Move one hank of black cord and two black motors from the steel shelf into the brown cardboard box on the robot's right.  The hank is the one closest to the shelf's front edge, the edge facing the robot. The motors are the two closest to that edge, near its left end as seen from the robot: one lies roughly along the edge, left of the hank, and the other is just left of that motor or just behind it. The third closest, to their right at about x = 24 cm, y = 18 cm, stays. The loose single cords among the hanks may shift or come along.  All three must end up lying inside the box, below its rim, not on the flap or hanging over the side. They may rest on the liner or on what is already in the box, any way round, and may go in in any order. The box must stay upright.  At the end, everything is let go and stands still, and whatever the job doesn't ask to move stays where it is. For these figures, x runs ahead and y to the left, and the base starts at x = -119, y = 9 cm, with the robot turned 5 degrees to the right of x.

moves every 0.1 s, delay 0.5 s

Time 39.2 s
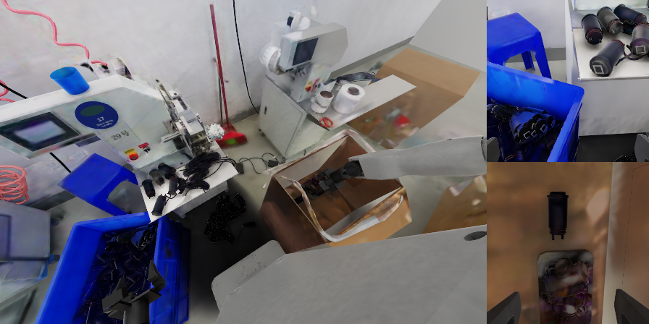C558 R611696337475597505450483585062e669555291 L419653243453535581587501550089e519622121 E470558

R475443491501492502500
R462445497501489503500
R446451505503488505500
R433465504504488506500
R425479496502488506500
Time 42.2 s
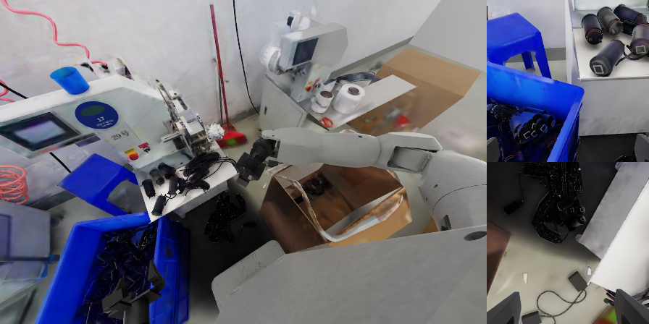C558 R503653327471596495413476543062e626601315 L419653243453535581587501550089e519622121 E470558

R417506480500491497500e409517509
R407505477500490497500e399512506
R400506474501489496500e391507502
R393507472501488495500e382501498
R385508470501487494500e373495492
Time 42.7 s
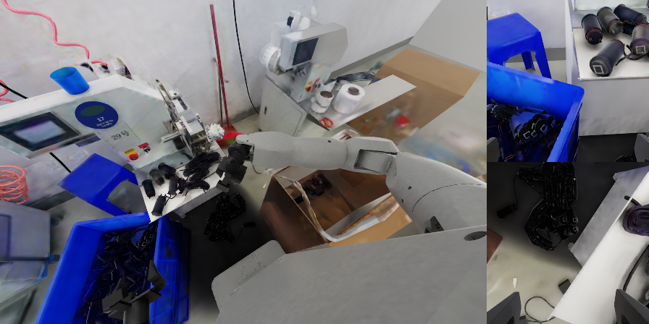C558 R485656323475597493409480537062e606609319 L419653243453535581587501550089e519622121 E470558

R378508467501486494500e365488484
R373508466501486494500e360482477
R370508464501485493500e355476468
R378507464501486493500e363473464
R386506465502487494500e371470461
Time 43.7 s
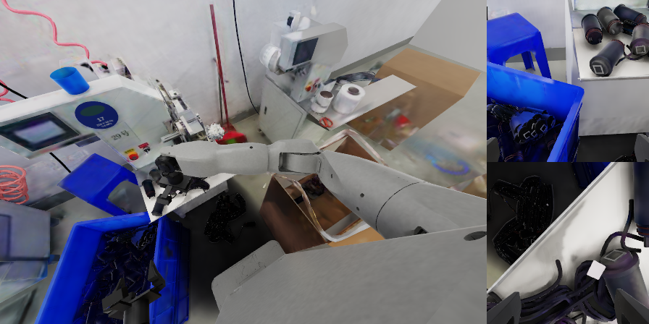C558 R432663313486598489403488519062e548611317 L419653243453535581587501550089e519622121 E470558

R491497495
R500502501
R502504504
R502503502
R501502501
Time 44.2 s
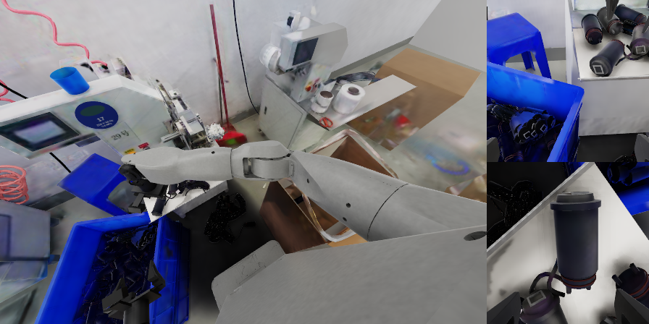C558 R410663305491599488401492510062e524605310 L419653243453535581587501550089e519622121 E470558

hold
hold
hold
hold
hold
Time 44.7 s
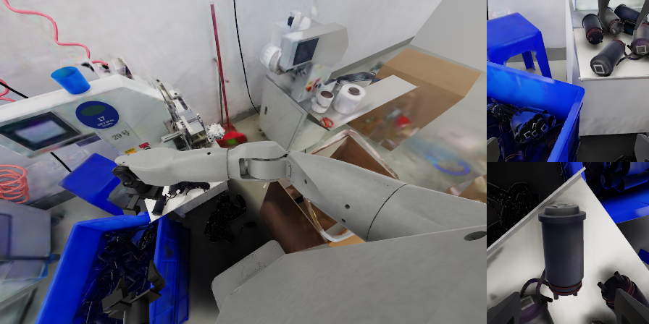C558 R408662304491599489401492509062e522604309 L419653243453535581587501550089e519622121 E470558

hold
R500507499
R500513499
R499523499500498500500
R499529498
R500531496
R498526492
R496521492
R496520494
R497519495
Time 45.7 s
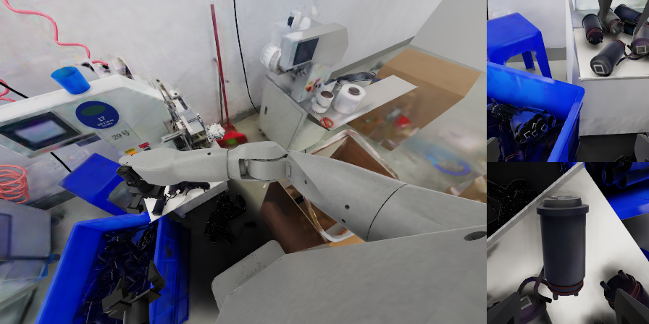C558 R409667307491599489401492508062e522604308 L419653243453535581587501550089e519622121 E470558

R498518495
R498511496500499500460
R498504496500499501460
R498501497500499501460
R499501499500499500461e499498502
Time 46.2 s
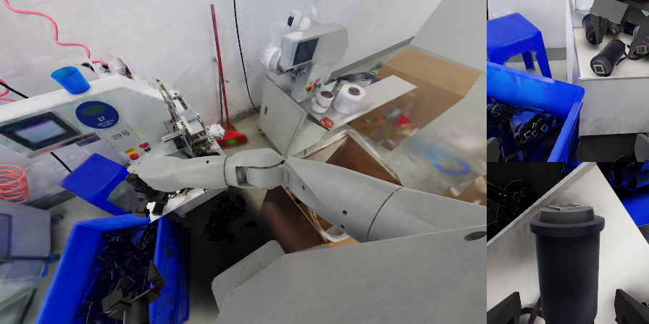C558 R408678306491599489401492508062e520607304 L419653243453535581587501550089e519622121 E470558

R498501498500499500461e498498502
R499502499500500500461
R499494501
R501489501
R503475504
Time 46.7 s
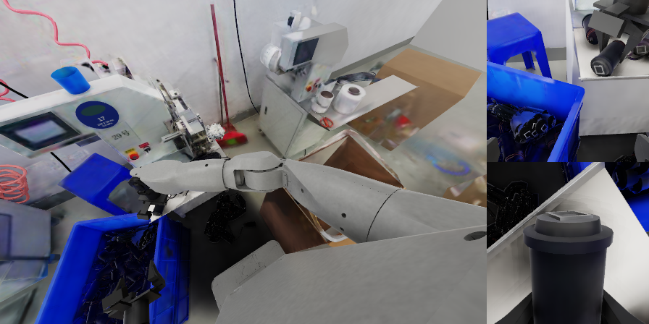C558 R408682305491599488401492507040e519608303 L419653243453535581587501550089e519622121 E470558

R504464505
R512457518
R519454528
R525462530
R526471529
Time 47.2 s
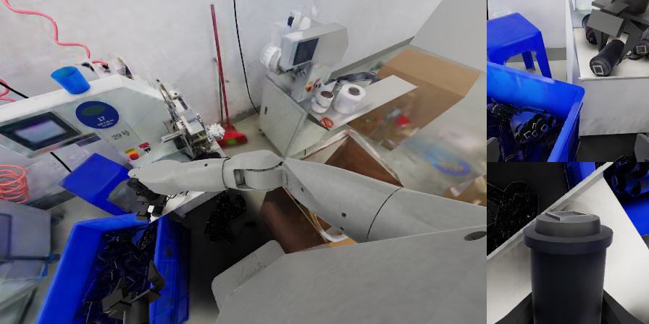C558 R408680303492599488400492506040e520607304 L419653243453535581587501550089e519622121 E470558

R520482521
R514488513e514489517
R507494507e507490511
R501495504
R498497501
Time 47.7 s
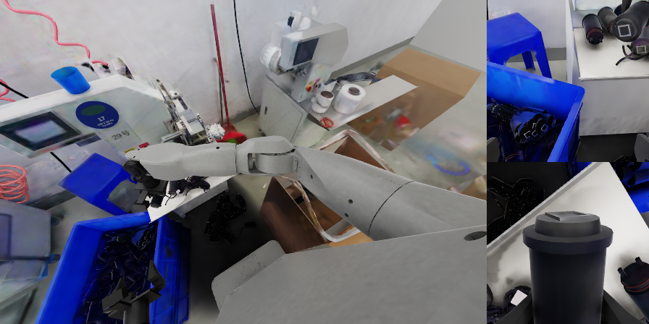C558 R416661310491599488401492506040e528603314 L419653243453535581587501550089e519622121 E470558

R498498499
R498498499
R498498499
R498499499
hold
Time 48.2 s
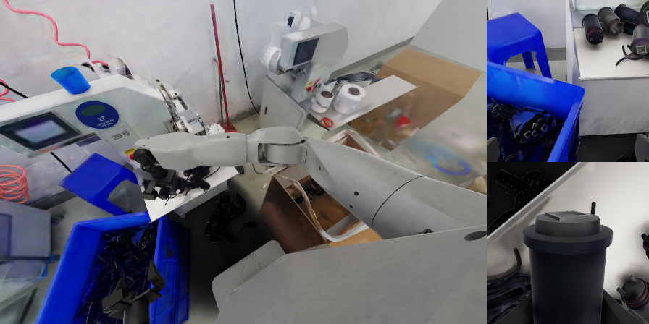C558 R422658316492599488400493507040e535600320 L419653243453535581587501550089e519622121 E470558

hold
hold
hold
hold
R503501501
R506501501
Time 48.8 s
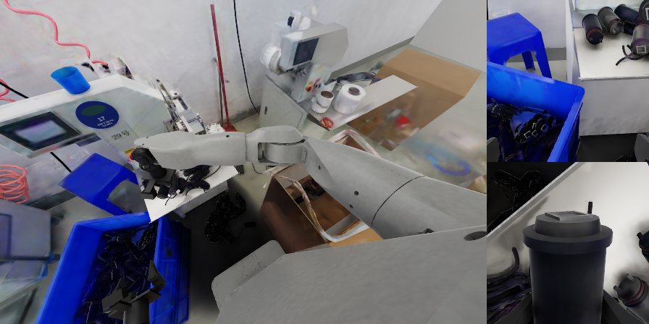C558 R422657316492599488401493507040e534599320 L419653243453535581587501550089e519622121 E470558

R518500504500502501490
R528501507500504502490
R548503515500506502490
R560504519500508502490e565503522
R573504519500509502490e578502522
R580501520500510503490e588501518
R588499520500511504490e597502512
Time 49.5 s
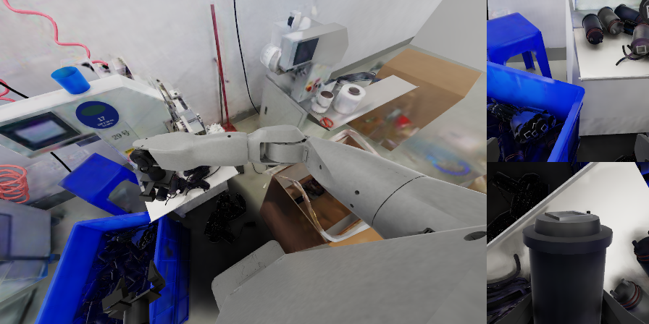C558 R423654314489599488401490507040e538599322 L419653243453535581587501550089e519622121 E470558

R588499520499511504490e599501506
R577501517499509503490e585501502
R577501517500509503490e585498498
R564501514500508502490e570498496
R564501513500508502490e570496493
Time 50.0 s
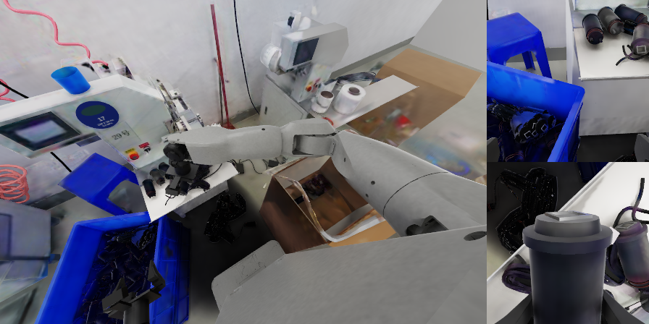C558 R445653319484598490402486517040e563600329 L419653243453535581587501550089e519622121 E470558

R552502511500507502490e556496493
R551503511500507502490e555493490
R541503509499505501490
R544502509499505501490
R537502509500505501490
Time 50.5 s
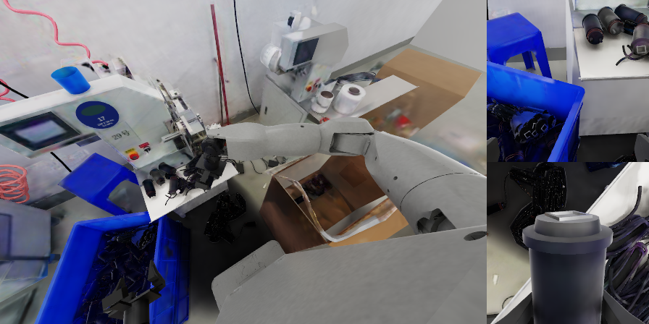C558 R470651324478597492406481527040e591599330 L419653243453535581587501550089e519622121 E470558

R543502508500505502490
R539503508500505501490
R545503509500505501490
R539503508500505501490
R544503508499506501490
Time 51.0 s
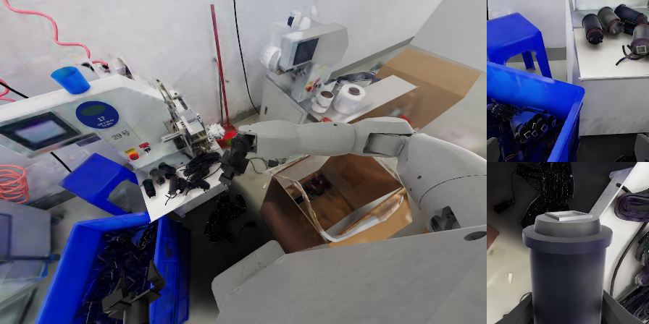C558 R490650328473596494410477536040e613595326 L419653243453535581587501550089e519622121 E470558

R539504507499505501490
R545503508500505501490
R540503507500505501490
R545503507500506501490
R540503507500506501490
